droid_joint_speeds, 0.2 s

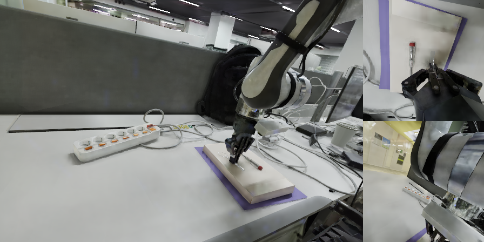R joints -38 24 17 -141 -20 163 -9, 441 -135 45, -2 1 -100, -11 99 1, 10. Camera 77 324 361, 80 -48 -36, -45 -88 18

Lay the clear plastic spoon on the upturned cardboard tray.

[0.03, 0.00, -0.03, 0.00, -0.01, 0.01, 0.01, 0.66]
